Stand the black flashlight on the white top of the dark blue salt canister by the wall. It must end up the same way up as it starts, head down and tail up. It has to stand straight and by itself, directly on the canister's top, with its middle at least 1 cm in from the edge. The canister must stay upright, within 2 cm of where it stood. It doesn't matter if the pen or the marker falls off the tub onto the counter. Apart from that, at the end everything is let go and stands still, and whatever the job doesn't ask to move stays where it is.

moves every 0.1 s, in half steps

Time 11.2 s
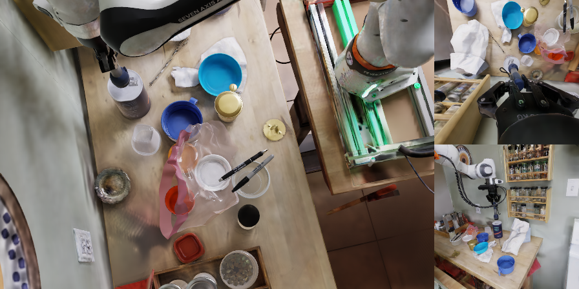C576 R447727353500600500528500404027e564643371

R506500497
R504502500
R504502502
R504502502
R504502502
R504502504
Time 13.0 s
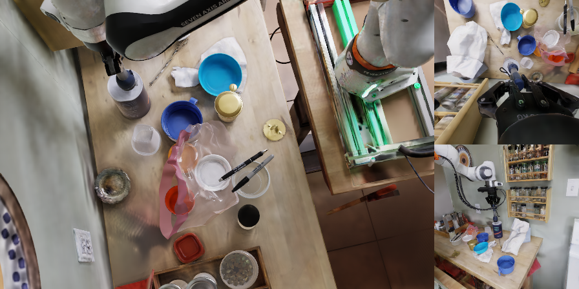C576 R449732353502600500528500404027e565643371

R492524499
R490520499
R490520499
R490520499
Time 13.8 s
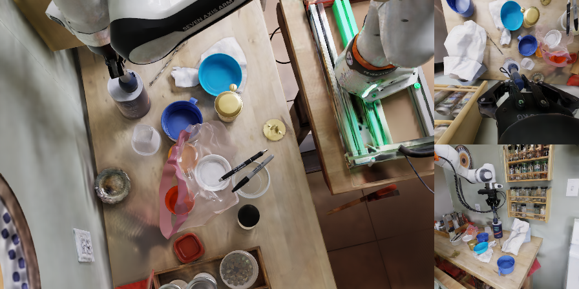C576 R450735353501600500528500404027e565643372

R486506497
R486506497
R488506497
R492506499
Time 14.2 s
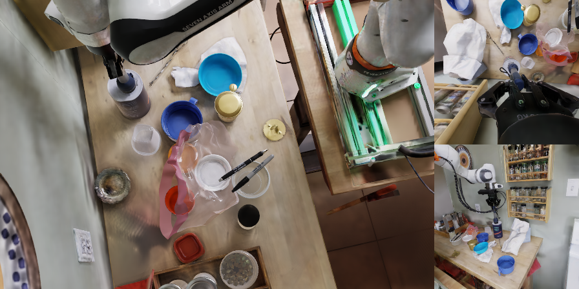C576 R449735353500600500528500404027e565643371

R494504499
R496502500
R496502500
R496502500
R496502500
R496502500
R496502500
R496502500
R496502500
R496502500
R496502500
R496502500500500500540
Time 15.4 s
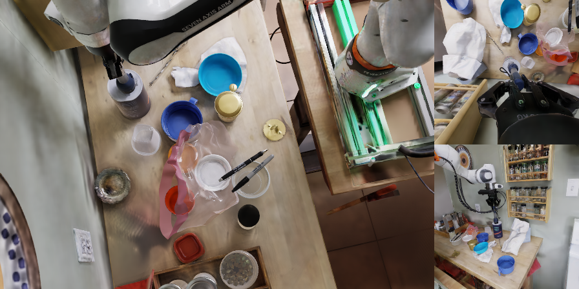C576 R449736353500600500528500404027e564643371

R496502500500500500540
R498500500500500500540
R502496502502500500540
R506464501502500500540
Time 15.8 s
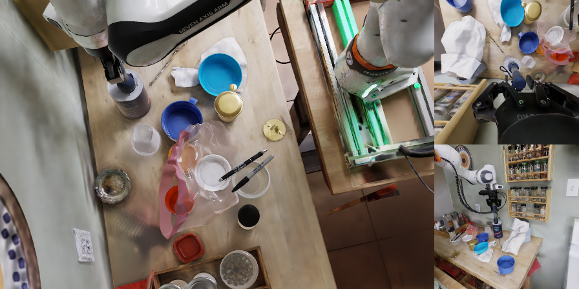C576 R447737352500600500528500404057e563643371

R506434501502500500536
R516392503502500500527
R531358505502500498519
R547360508502500496510
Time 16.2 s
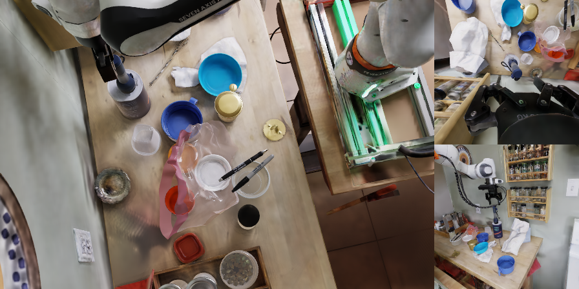C576 R446727352498600500528500404086e565643371

R559374509
R553422508
R543460504
R532488501499498494500
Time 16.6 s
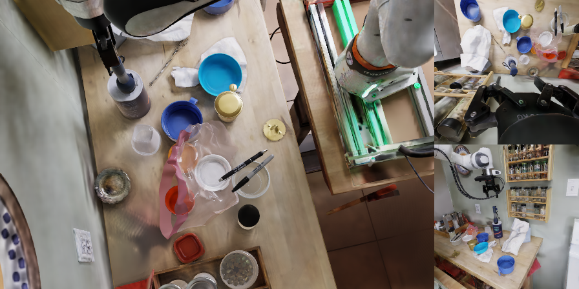C576 R450711353497600501527501404088e570640372

R526500502499498494500
R526500502499498494500
R526500502499500494500
R522500500
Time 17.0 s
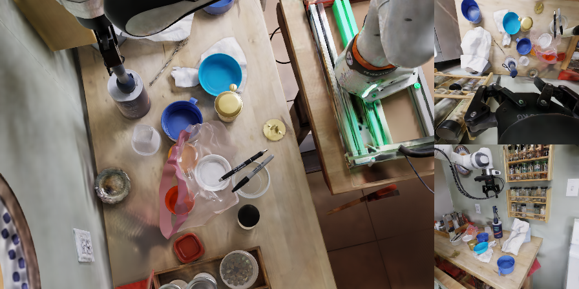C576 R451711354499600501528501404088e571640372

R518498498
R514496499
R510496501
R506496501
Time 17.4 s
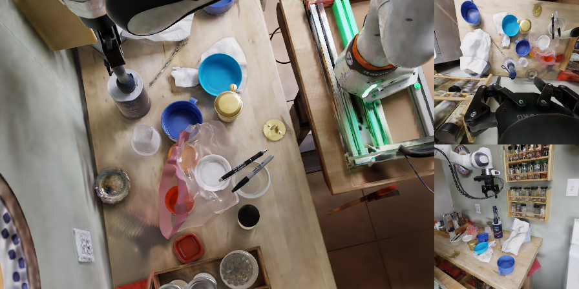C576 R453711353500600500528500404088e571640372

hold
hold
hold
hold
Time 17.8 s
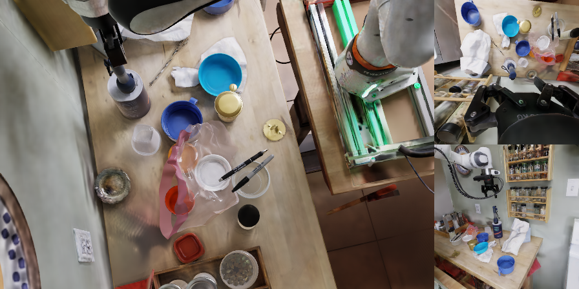C576 R453711354500600500528500404088e572640372

hold
hold
hold
hold
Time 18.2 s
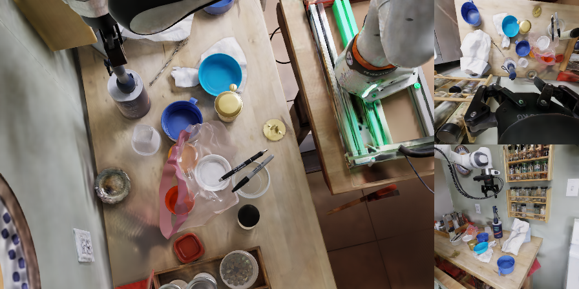C576 R454711354500600500528500404088e572640372

hold
hold
hold
hold
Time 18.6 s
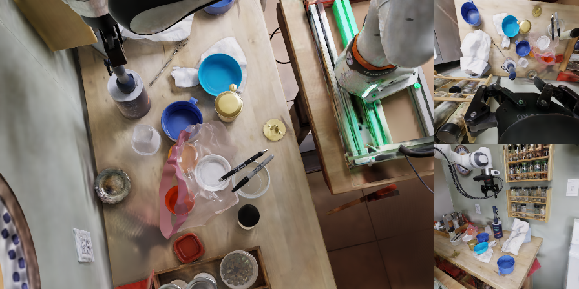C576 R454711354500600500528500404088e572640372

hold
hold
hold
hold
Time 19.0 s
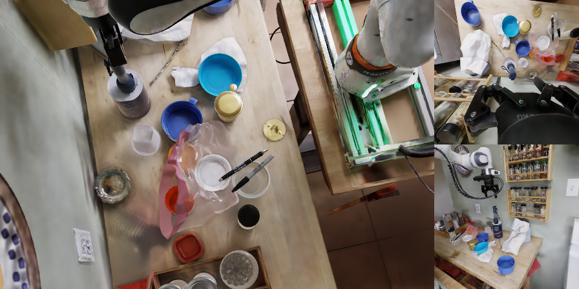C576 R454711354500600500528500404088e572640372

done
